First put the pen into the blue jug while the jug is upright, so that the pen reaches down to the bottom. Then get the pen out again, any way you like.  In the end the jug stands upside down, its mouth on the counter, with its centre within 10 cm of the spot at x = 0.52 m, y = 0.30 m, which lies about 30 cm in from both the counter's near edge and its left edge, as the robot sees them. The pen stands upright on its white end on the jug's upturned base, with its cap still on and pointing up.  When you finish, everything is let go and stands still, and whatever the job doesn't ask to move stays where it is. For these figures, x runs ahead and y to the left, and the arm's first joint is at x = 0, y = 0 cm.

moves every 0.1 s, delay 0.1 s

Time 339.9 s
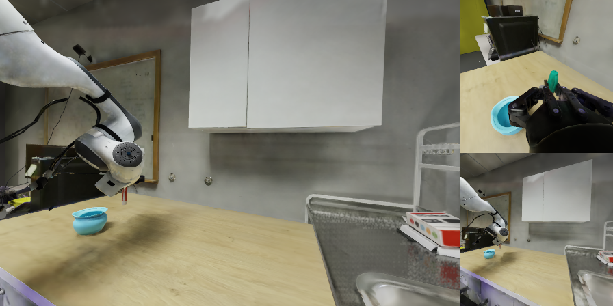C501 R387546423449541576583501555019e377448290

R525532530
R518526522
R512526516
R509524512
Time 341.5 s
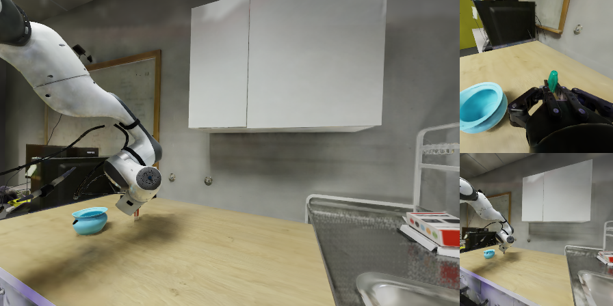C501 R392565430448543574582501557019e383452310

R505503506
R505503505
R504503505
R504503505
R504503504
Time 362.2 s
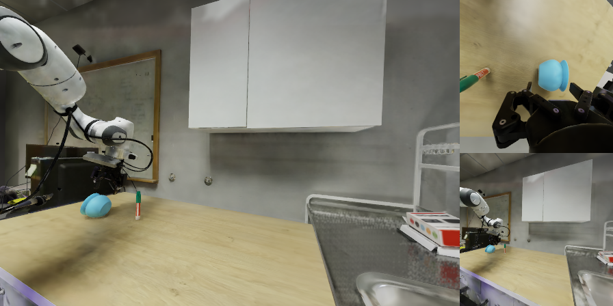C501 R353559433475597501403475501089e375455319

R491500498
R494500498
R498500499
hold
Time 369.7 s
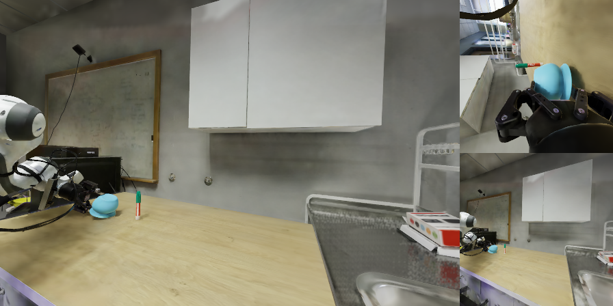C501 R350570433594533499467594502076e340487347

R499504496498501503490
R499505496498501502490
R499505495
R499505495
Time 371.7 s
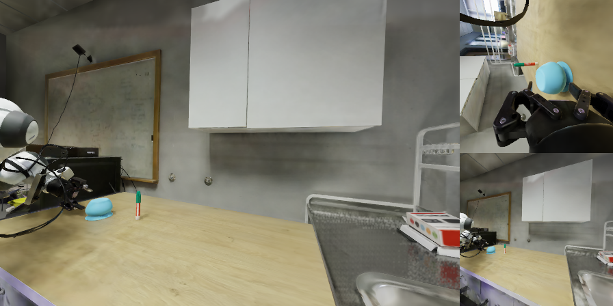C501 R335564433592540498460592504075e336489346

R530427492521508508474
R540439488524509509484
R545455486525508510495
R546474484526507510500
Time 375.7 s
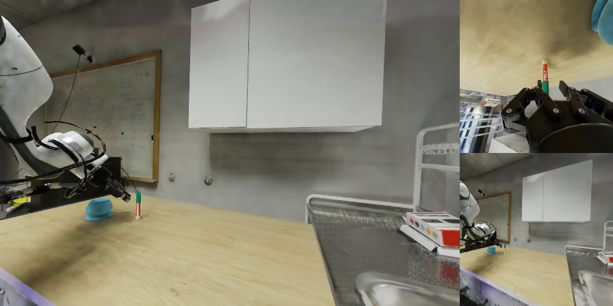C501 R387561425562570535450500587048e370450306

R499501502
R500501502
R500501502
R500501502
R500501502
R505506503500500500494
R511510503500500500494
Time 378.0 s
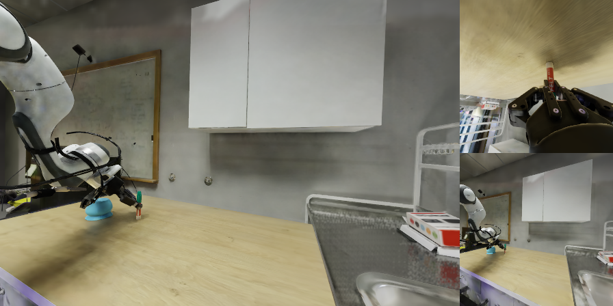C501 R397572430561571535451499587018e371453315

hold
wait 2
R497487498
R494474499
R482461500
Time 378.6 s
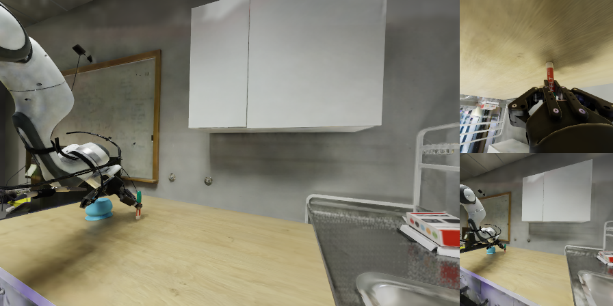C501 R396571430561571535450500587018e371453314

R472450499
R463451497
R459456495
R460463494
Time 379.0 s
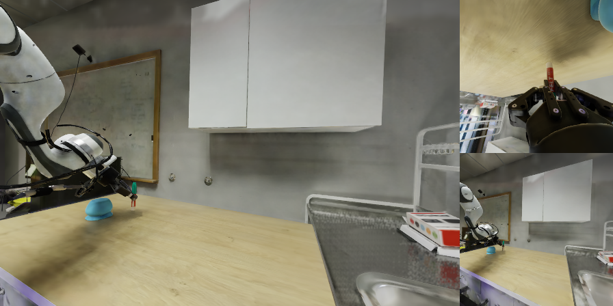C501 R386560433560571536449499586018e370452311

R461469495
R461473496
R461475497
R459478497
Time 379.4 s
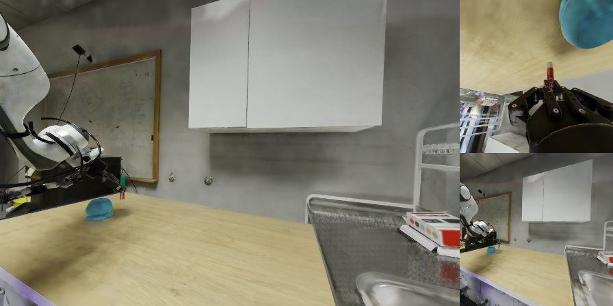C501 R373553433560571536449499586018e367451309

R458481498
R460485499
R471489500
R476494500
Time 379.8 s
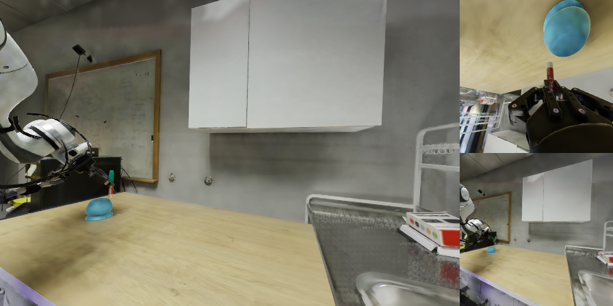C501 R360549433560571537448499586018e365452309

R480496500
R482497500500503499490
R483496499500503499490
R485496498500504500490
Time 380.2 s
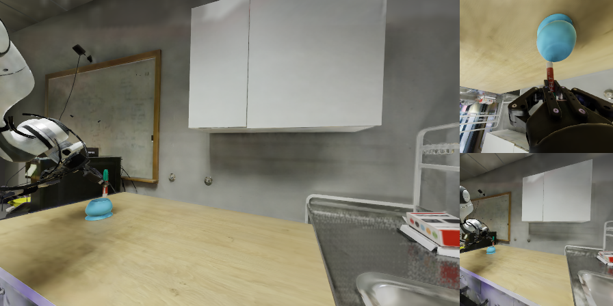C501 R354549434560571537447500585018e363452311

R488495498500504500490
R489495498501504500490
R490495498501504500490
R490495497501504499490
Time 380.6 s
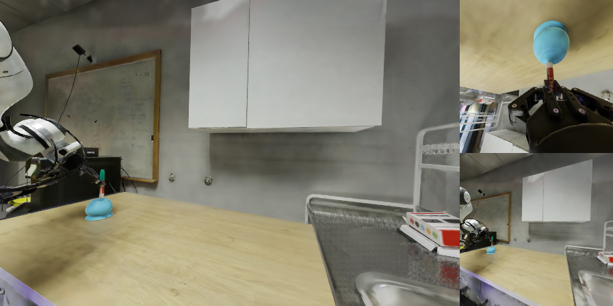C501 R350549434560571537447500585018e362453313

R491495497501504499490
R494495496500504499490
R497495496500504500490
R500495496501504500490
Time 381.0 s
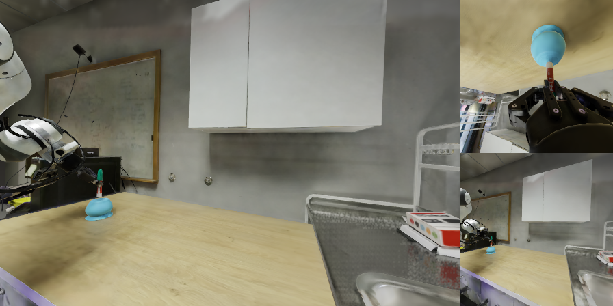C501 R348549434560571537447501585018e361453314

R501495496501504500490
R501495496501504500490
R501495496501504500490
R501495496500503500490
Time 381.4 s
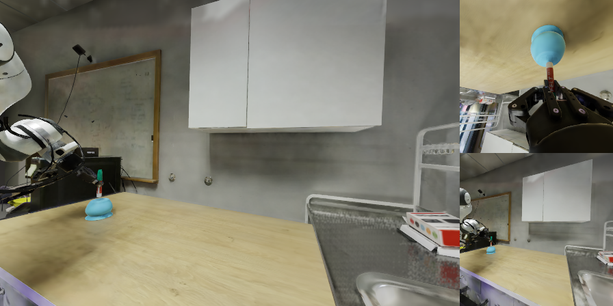C501 R348549434560571536448500586018e361454314

R500496497
R501497498
R501498499
R502499500
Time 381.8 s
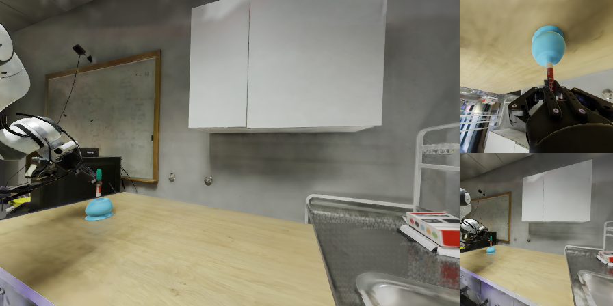C501 R348548433561571535450500587018e361454314

hold
hold
hold
hold
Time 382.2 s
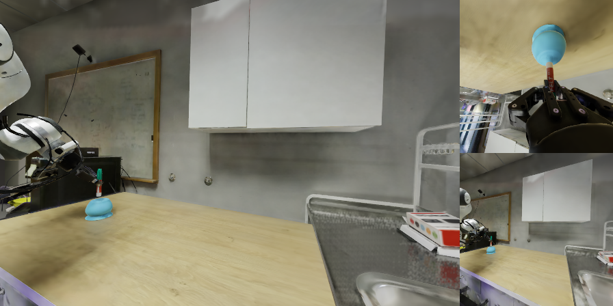C501 R348548434561571535450501587018e361454314

hold
R500507501
R500514502
R500516502
R500518502
R500517502
R500515503
R500512503
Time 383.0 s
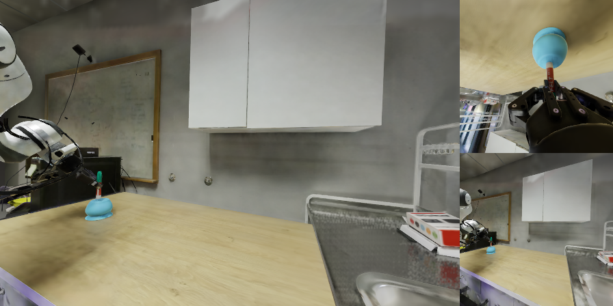C501 R348552433562571533451502587018e360454315

R499509504
R499507504502498500533
R499506504502498500533
R499506504502498500532
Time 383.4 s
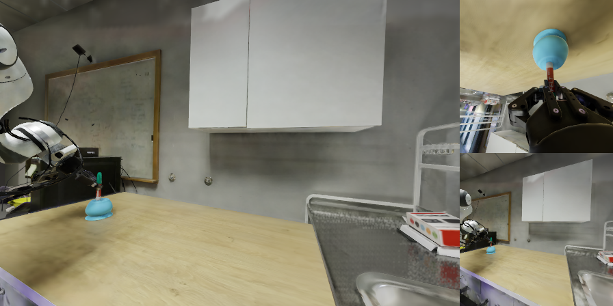C501 R348553433562571533452502587028e360455316

R500506504502498500522
R500506504502498500512
R501504503
R501502502
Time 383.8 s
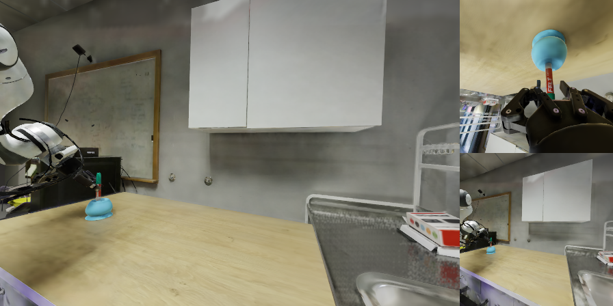C501 R348554434561571534451500587051e360455316

hold
hold
hold
hold
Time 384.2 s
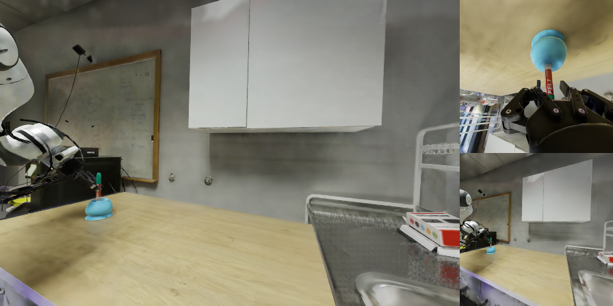C501 R348554434561571535450500587051e360455316

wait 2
R492492495
R485485490
R476477486
R471470481
R468463476
R466458473498503500500
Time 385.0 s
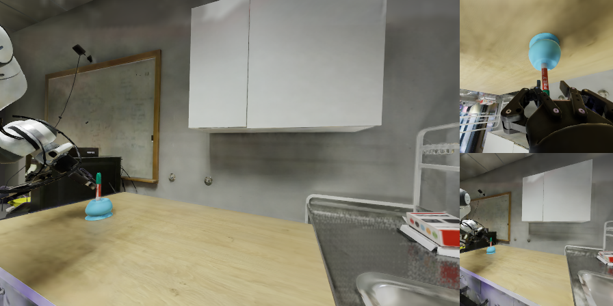C501 R341548432560570538448498585051e359454313

R475468478497503500500
R485479484497503500500
R495491489496502500500
R499497492495502500500
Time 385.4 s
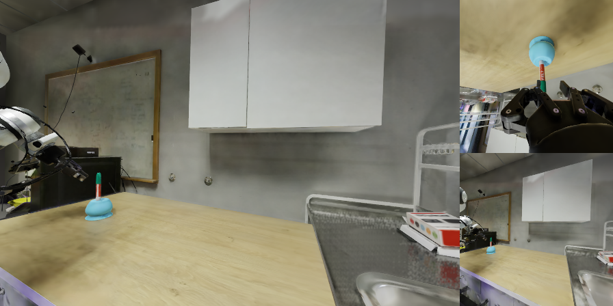C501 R335540428560569539448496586051e359452309

R500499492495502500500
R500499492495502500500
R499498495496502500500
R498498497
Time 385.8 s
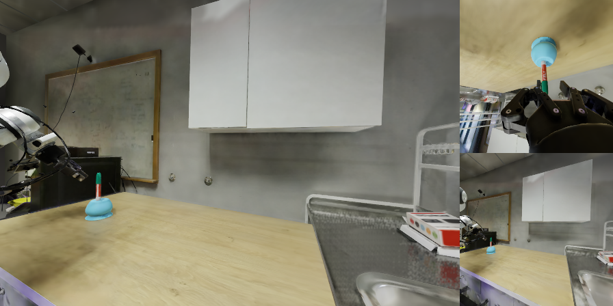C501 R335540427561570536450499587051e359452309

R497499499
R498500500
R499502501
R499502502
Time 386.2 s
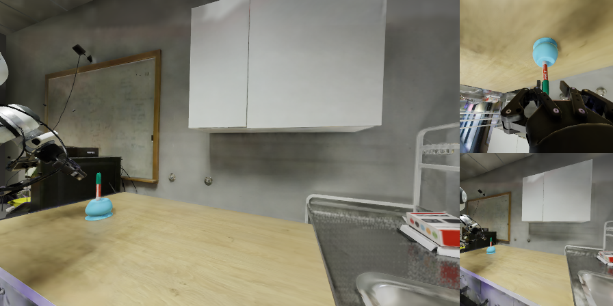C501 R335540426561571535450500587051e359452309

R500502502
R500501502
hold
hold
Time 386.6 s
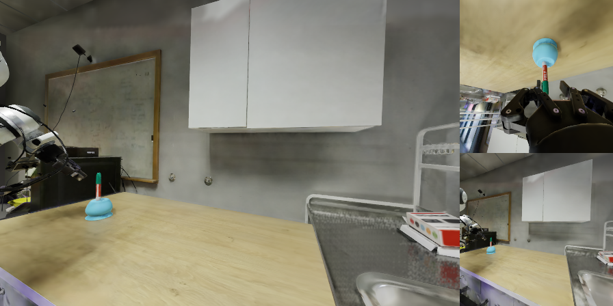C501 R335540426561571535450500587051e359453310

hold
hold
hold
hold
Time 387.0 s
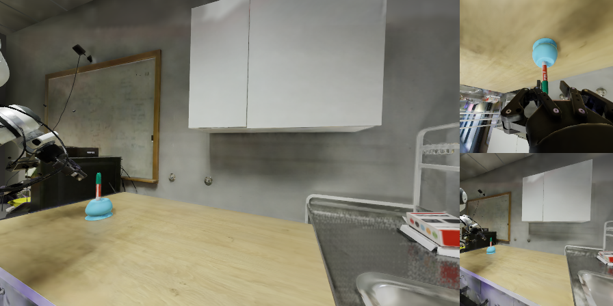C501 R335540426561571535450500587051e358453310

hold
hold
hold
hold
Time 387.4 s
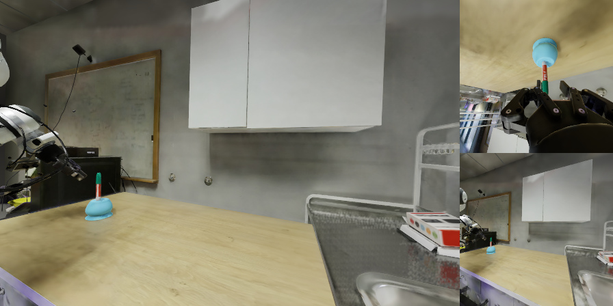C501 R335540426561571535451500587051e359453310

hold
hold
hold
hold
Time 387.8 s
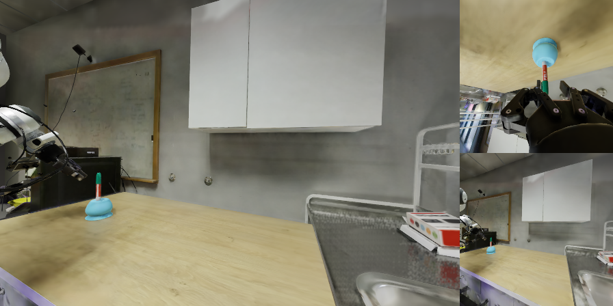C501 R335540426561571535451500587051e359453310

done
